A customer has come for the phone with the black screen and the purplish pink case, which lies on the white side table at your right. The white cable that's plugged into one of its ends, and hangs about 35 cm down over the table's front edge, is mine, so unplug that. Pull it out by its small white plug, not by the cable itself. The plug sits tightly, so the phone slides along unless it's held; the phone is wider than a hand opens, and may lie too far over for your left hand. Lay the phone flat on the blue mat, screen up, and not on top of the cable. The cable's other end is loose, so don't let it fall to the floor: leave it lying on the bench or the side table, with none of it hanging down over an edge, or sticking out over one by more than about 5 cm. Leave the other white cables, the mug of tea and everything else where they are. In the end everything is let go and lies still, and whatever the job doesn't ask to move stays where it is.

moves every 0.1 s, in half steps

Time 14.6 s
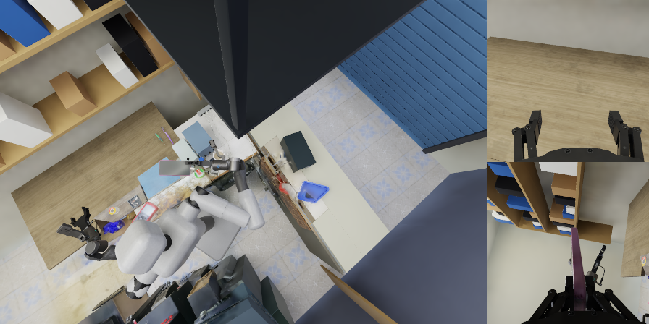C576 R420742310401487501487598516011e511738236 L261775245427525563565499576073e365802167

hold
hold
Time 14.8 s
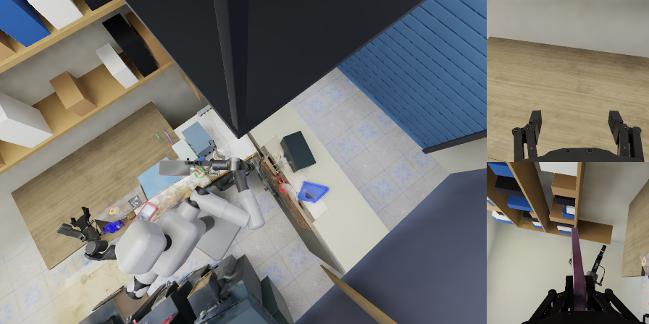C576 R420742310401487501487598516011e511738236 L261775245427525563565499576073e365802167

hold
hold
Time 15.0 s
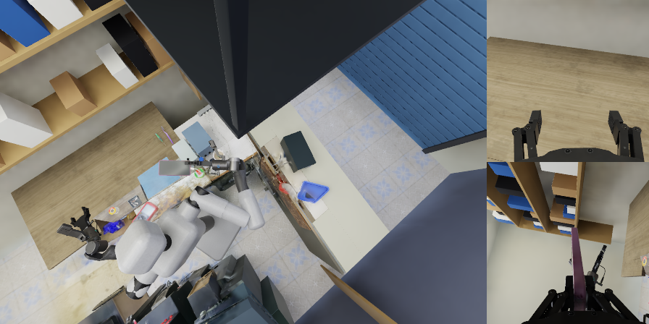C576 R420742309401487501487598516011e511738236 L261775245427525563565499576073e365802167

hold
hold
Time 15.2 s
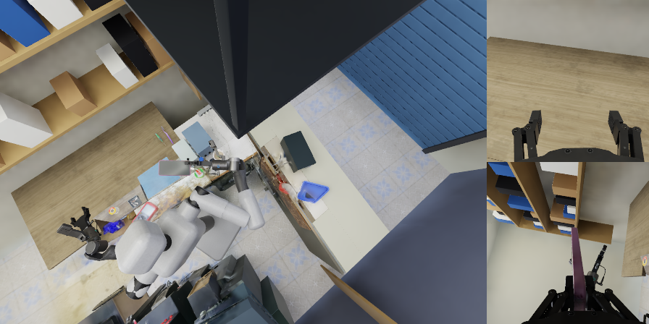C576 R420742309401486501487598516011e511738236 L261775245427525563565499576073e365802167

hold
hold
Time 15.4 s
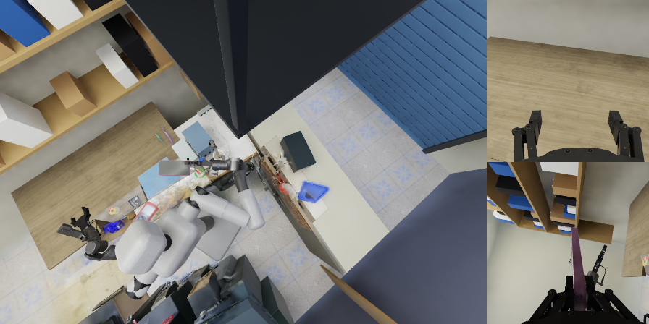C576 R420742309401486501487598516011e511738236 L261775245427525563565499576073e365802167

hold
hold
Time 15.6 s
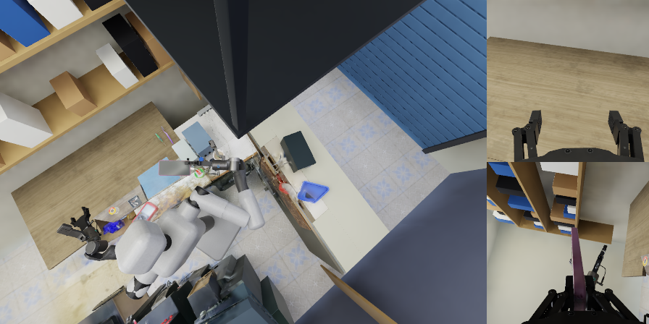C576 R420742309401486501487598516011e511738236 L261775245427525563565499576073e365802167

hold
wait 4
R497502489499496501490 L518506504498508510500
